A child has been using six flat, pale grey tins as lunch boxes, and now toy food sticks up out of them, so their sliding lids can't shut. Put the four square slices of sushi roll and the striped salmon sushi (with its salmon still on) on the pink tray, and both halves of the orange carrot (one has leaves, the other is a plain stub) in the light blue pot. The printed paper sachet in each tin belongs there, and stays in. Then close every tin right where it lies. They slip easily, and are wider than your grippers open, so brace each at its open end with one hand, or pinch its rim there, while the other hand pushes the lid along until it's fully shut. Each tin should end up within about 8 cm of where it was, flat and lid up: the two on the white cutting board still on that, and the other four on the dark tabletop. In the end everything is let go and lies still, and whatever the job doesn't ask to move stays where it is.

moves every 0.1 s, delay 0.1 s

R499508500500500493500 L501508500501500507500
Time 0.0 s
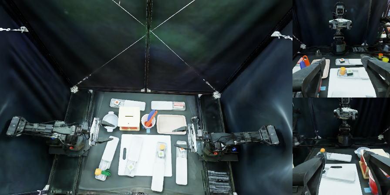C565 R540730299400494500500500600063 L462728305600493495495495400063

R498516500500500486500 L503517500502500515500
R497520501500500481500 L504519500503500519500
R496517502500500480500 L506518500503500520500
R497519504501500479500 L509519498503500521500
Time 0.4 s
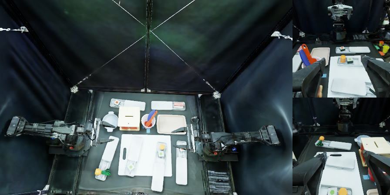C565 R540738299401516500500500600063 L462737305599515495496497400063

R498520506500501479500 L511520497503499522500
R502521513500502479500 L517518494502498522500
R505520518499503479500 L523516492504498521500
R509519526498504481500 L529514490504498519500
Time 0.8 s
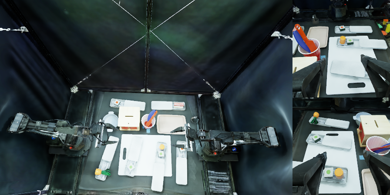C565 R541748303410543502501497600063 L467746303591542498498498400063

R512517529498504484500 L533511490502497517500
R511513527497504488500 L531507490501497514500
R510512527497504489500 L532506491500498512500
R511512529498503490500 L533505492499498511500
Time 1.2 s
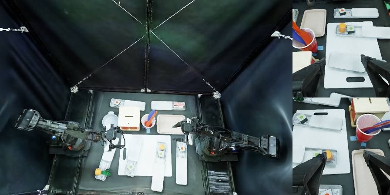C565 R545756312419559505504497600063 L476751300581559501501501400063

R512512534498504490500 L535505493499498510500
R507505524498503494500 L525501495499499506500
R506506524498502494500 L525501496499499505500
R507507527499500493500 L529503497499500507500
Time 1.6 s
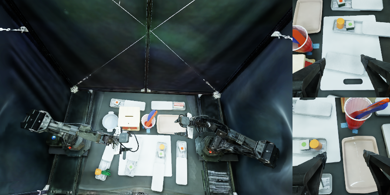C565 R550762322428569507507498600063 L485756297572569502502501400063

R510510536499502492500 L533505499499500508500
R506505526499502495500 L524500502499499505500
R506505525499501495500 L525499503498498504500
R506507529499500494500 L528502503499499505500
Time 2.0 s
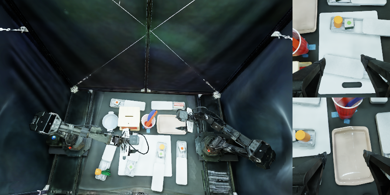C565 R554767332435576506508498600063 L494761295564577501501501400063

R509510537499502493500 L533504504499500506500
R505504527500501496500 L524499505499499504500
R505505527500500495500 L524499505498499504500
R506507531500500494500 L529500505499500505500
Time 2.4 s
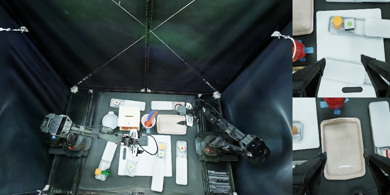C565 R557772342443582505508499600063 L503766295555583501500501400063

R509509538500501492500 L533503506499500506500
R506505528500501495500 L524498505499499503500
R506505527500500495500 L524497505499500503500
R507507531501499494500 L528498505499500504500
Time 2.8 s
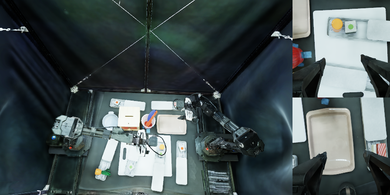C565 R560776352450587504508500600063 L511771295548588500499501400063

R510510538501500492500 L532500506499500506500
R506504528501501495500 L524494506
R506504528501500495500 L524495506499500503500
R507506532501500494500 L528497505499500504500
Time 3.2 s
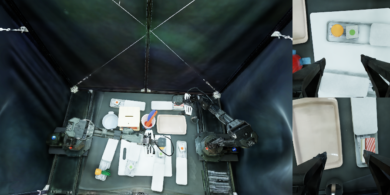C565 R564781362459591503508500600063 L520776295538592500497501400063

R509509535501500493500 L531498506499500505500
R506504528501500495500 L524493506
R504504522501500496500 L519493506499500501500
R503505519501500497500 L517495505
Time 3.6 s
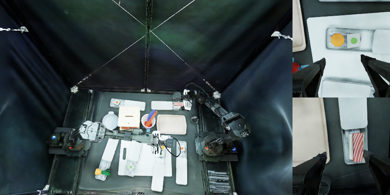C565 R567786372467594501507501600063 L528782295530595499496500400063

R503505518502500498500 L515496505500500500500
R502503516502501499500 L513493505
R501501514502500499500 L511490506500499498500
R500499512 L510488505499499498500
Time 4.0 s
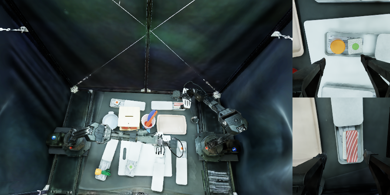C565 R569790376471596501507502600063 L531787295526597499495501400063

R500498511502501500500 L510487505
R500498510502501499500 L510486506500499497500
R500498510 L510487506500500497500
R500497510 L509485505
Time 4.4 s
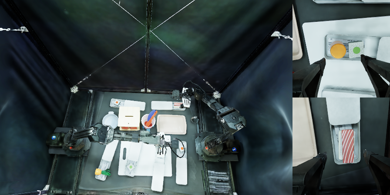C565 R570792377473596500507502600063 L533789295524597499496501400063

R499495508 L507483505499499497500
R499493506 L506480505499499496500
R498492505 L506479506499499496500
R498492504 L505479505500499496500
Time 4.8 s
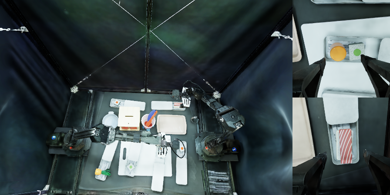C565 R570793379473596500507502600063 L534790295523597499495500400063

R498492505 L505478505500499496500
R498491505 L504481504500499496500
R499492504 L502485503500500497500
R499494502 L502486502500500497500
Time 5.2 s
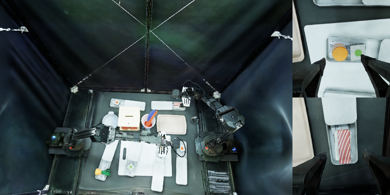C565 R570793380473596501508501600063 L534788296525597499496500400063

R499495501 L502490501
R499496501 L501496500
R500498500
hold
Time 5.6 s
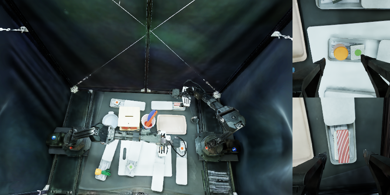C565 R570792380472596502508500600063 L535786297526596499496500400063

hold
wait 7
R500511500500499499500 L498511501
R500520499 L497521502
R501521497500498499500 L495522503
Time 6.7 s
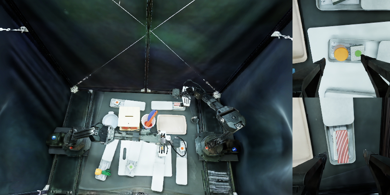C565 R569792381472596504508499600063 L535786297528596499496500400063

R502524495 L495522502
R502523495 L496522503
R502523494 L496521502
R502521494 L496520502
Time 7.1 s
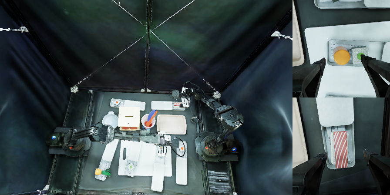C565 R569798381472596505507497600063 L535792297529596499495500400063

R501516494 L495518501
R502515494497499499500 L495518502
R502515494 L495519502
R502517493 L495521501500499503500
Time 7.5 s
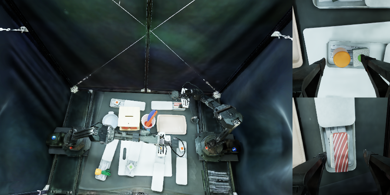C565 R569800381472596504506497600063 L535794297529596499495500400063

R502517494 L495521501500499503500
R503515495 L494523501500500504500
R503512495 L494521501500499504500
R503510494 L494520501500499504500
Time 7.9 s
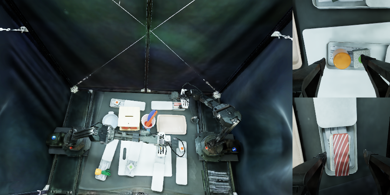C565 R569803381472596504506498600063 L536795297530595499495500400063

R502509493 L493521502500499504500
R503509494 L494519501500499504500
R503508494 L494518502500499504500
R503508494 L494518502500499504500
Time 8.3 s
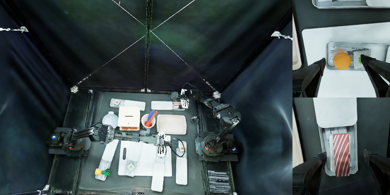C565 R569803381472596504506498600063 L535796297530595499495500400063

R501506495 L494514502500500504500
R501504497 L497509500
R501503499 L498505499
L499502499
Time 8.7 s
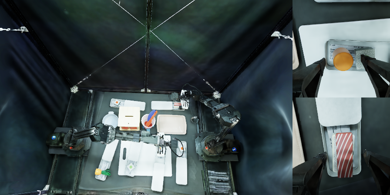C565 R570805380472596502506500600063 L534800297527596499496500400063

hold
hold
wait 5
R500499500500500500464 L500500500500500500460
R500499499500500500464 L500500500500500500460
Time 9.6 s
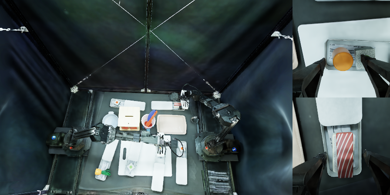C565 R570805380473596502506500600056 L534800297526596499496500400056

R499499500500500500477 L500500500500500500472
R500499500500500500490 L501500500500500499486
R499499501500501500490 L500500500500500500486
R500499500500501500490 L501499500500500500486
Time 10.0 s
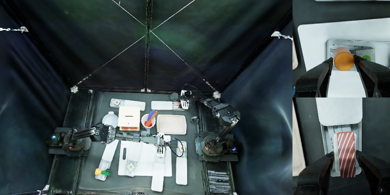C565 R570805380473596502506500600037 L534800297527596499496500400036

R500492500 L500493500
R499484500 L500485500
R499476500 L498475500
R497472502 L497465499
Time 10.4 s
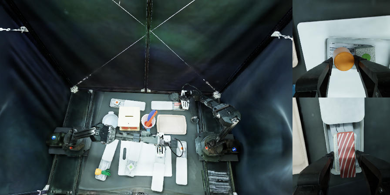C565 R571803378474596500506502600037 L532800297524597499496500400036

R496474499503499501490 L485462501500500496490
R494478495503499501490 L474463502500500496490
R494484494 L476473501500500497490
R494490490 L473481502
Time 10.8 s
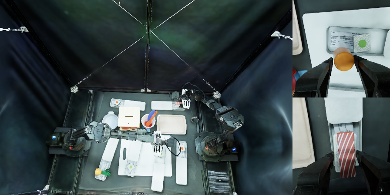C565 R570796377473596502506500600037 L525790298525597499496500400036

R496494488 L466487502
R496495486 L461485502
R495495486 L460486503
R495496486 L460488503
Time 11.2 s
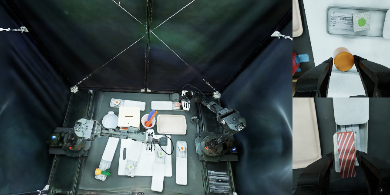C565 R569795372473596501506500600037 L513787299525597499496500400036

R495497486 L459491504
R496497491 L473492503
R496497491 L473494504500501499490
R496498488501499501490 L467496505
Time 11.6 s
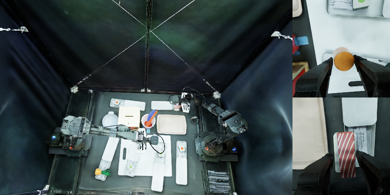C565 R568795369473596502506500600037 L502785300526597499496500400036

R496498486 L460495507
R496498491 L474496505
R496498491 L473497505
R495498489 L467498506
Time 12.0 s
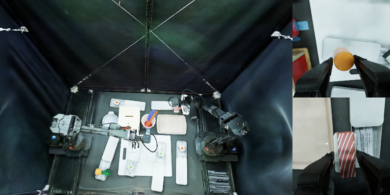C565 R567795365473596502505500600037 L490784302526596499495500400036

R495499486 L460498508
R496499490 L473499506
R496499490 L473500506
R496498488500499500490 L467501507
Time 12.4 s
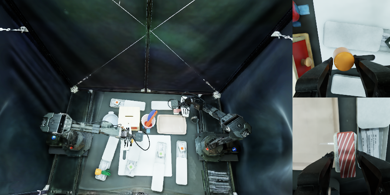C565 R566795361473596502505500600037 L480782304527596499495500400036

R495499485 L460500510
R497499490 L473501507
R497500489 L472503507500501501490
R496500488 L467504509
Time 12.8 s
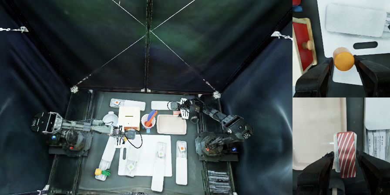C565 R565795357473596501504500600037 L469781307528596499495500400036

R495499485 L461503512
R497500489 L473504508
R496499489 L472505510
R496500487 L467506513
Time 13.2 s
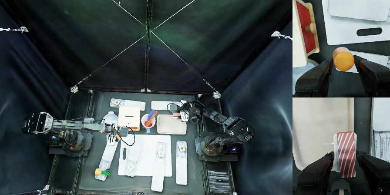C565 R564795353473596501504500600037 L458781311528596499494500400036

R494500484 L462505516
R496500488 L473506511
R494500486501499501490 L475507514
R492500483 L473508519
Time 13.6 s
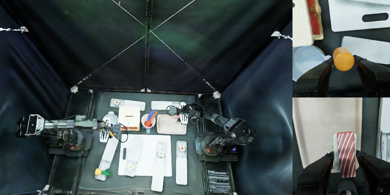C565 R563795349473596501504500600037 L449780316529596499494501400036

R490501478 L468509526499500502490
R487501477500498500490 L478512532
R484502476 L490515535498500502490
R483503476 L497517536498500503490
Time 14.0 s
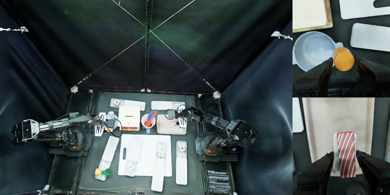C565 R559795342472596501503500600037 L441782326529596499492502400036

R483506479 L506521534498499502490
R485509482 L515523532
R487511486 L518523529
R492510490 L513515519
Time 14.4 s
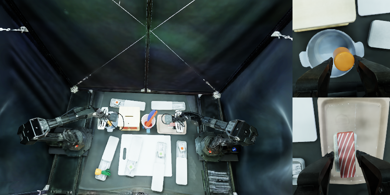C565 R553797335472596501503499600037 L443789339528596498492500400036

R495512495 L508517511
R498514497 L506520506
R498514497 L505522505
R499513497 L501521503
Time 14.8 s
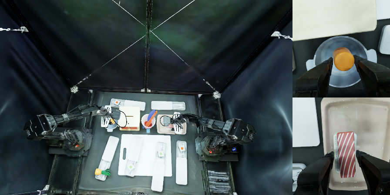C565 R552801333472596502503499600037 L446794342529596499492501400036

R499509498 L499518500498500502490
R499509497 L497517499498500503490
R499509498 L498516498
R499508498 L497516497498501502490
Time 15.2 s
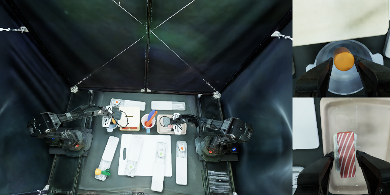C565 R551803333472596502503499600037 L447797343529596499492501400036

R500508498 L497516497
R500508498 L497516497
R500508498 L496515497498499502490
R500506498 L497511497498500502490
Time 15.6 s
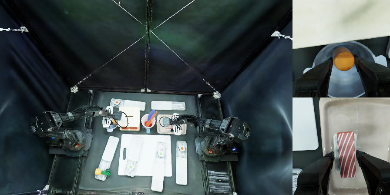C565 R551805333472596502503499600037 L447800343529596499492501400036

R500504498 L497509498498500502490
R500503498 L497508498498500502490
R500503498 L497508497498500502490
R500503498 L497507497
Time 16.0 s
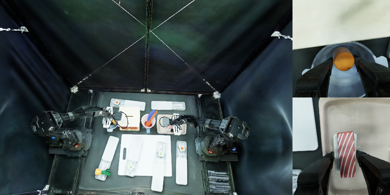C565 R551806333472596501503499600037 L447801342529596498492501400036

L497505498
L498503499
L498502500
L499501499
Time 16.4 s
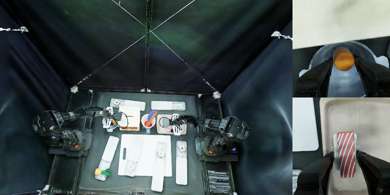C565 R551806333472596501502499600037 L446802342528596497491500400036

hold
hold
hold
R500500500500499500517 L500500500500500501514
R501500500500500500517 L501499500500500500510
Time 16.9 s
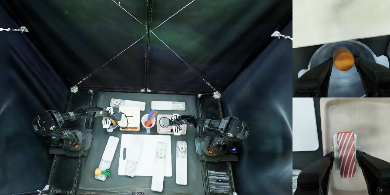C565 R551806333472596501502499600040 L446802342527596497491499400038

R500500500500500500512 L501499500500500500507
hold
hold
hold
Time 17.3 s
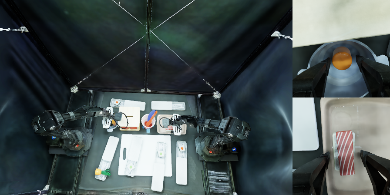C565 R551806333472596501502499600052 L446802342527596497492499400045

hold
R500492500 L501492501
R500485500 L501485501
R498475499 L501475499501500500500
R495468500 L500469497501500501500
R492470493502499500500 L493472484501500505500
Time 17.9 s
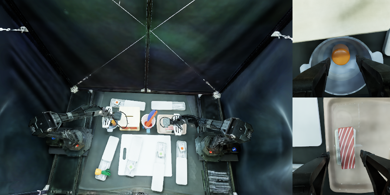C565 R552802332474596500502501600052 L445798341525597497493498400045

R489475486502499499500 L488478473501501508500
R489481485501498499500 L489484474502502508500
R489486484501498498500 L487489472502502510500
R488489484501500498500 L485494468501501512500
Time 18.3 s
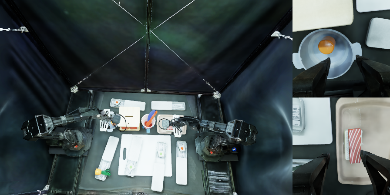C565 R551796326477597500502501600052 L441791333517599498494499400045

R487490480502499498500 L484494463501501512500
R490493487 L489496475501501508500
R490494487501499499500 L489499475501501509500
R488495486501500499500 L488501470501500511500
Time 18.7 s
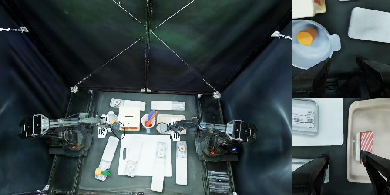C565 R548794320481598500502500600052 L436788322504600499495499400045

R486496480501499498500 L487500461501502513500
R489497486 L492500473500502509500
R490496486501499499500 L495499474500501509500
R489495485500500498500 L496498470501499510500
